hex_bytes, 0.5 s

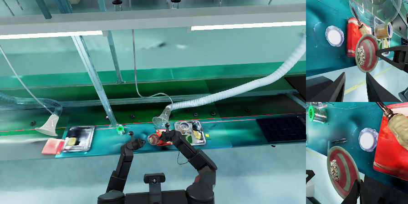R 35 1104 525, -65 74 16, 76 64 11, 3. L -94 1079 483, 64 60 49, 68 -73 1, 31. Camera 1228, -1 77 63, 100 2 0

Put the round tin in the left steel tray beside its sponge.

8017FD7F9800800800FFF8077FF8037FE7FA804B2C
